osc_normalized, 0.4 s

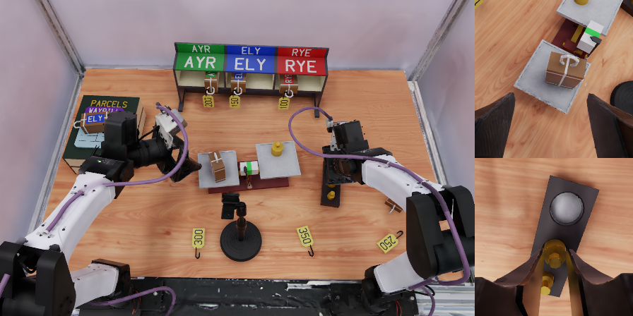R 314 -238 49, 48 5 -87, 12 -99 1, 25. L 300 144 185, 48 -78 -41, -83 -55 8, 74. Camera -164 16 965, 50 1 -86, 2 -100 0

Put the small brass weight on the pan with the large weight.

[-0.206, -0.008, 0.256, -0.020, 0.053, -0.012, 0.42, 0.000, 0.000, 0.000, 0.000, 0.000, 0.000, -0.61]
